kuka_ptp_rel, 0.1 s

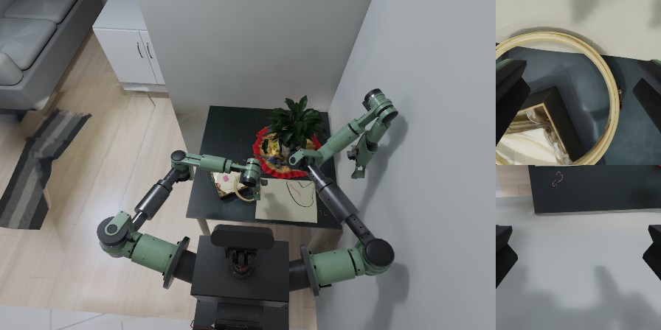R joints 0 107 -43 99 -93 -143 24, 403 -426 375, -1 0 -100, 100 -3 -1, 75. L joints 6 97 -11 -78 -73 87 -14, 409 -37 91, 11 -7 -99, -99 -10 -11, 66. Camera -193 -21 1360, 51 3 -86, 7 -100 1

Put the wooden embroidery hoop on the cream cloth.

L: PTP_REL {A1 -0.14, A2 0.07, A3 0.17, A4 -0.27, A5 -0.15, A6 0.30, A7 0.61}
L: GRIP(66.1)
